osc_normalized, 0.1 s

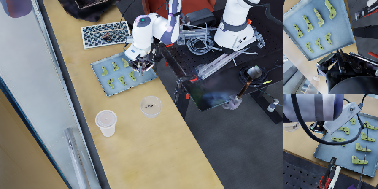R 491 -21 85, 2 2 -100, -93 36 -1, 9. Camera 849 869 1241, -22 -54 -82, -93 38 0

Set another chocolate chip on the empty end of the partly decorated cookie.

[0.021, 0.171, 0.000, 0.002, 0.003, -0.014, 0.80]
